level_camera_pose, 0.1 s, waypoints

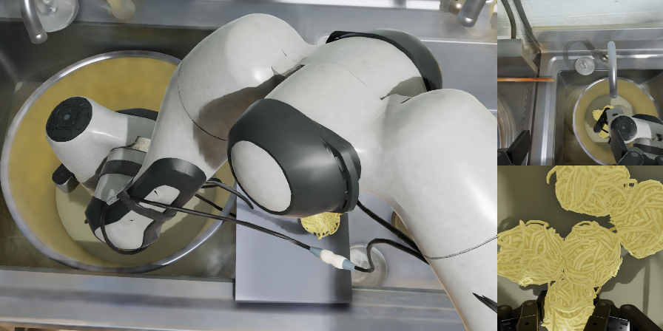R -177 1155 381, 16 99 -5, 59 -5 80, 49. L -359 565 399, 1 89 46, 100 2 -6, 90. Camera 950, 0 92 38, 100 0 0
R456789345516599495559495580049 L410641350501589546600502494090

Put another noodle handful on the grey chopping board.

R456784345516599495559495581010
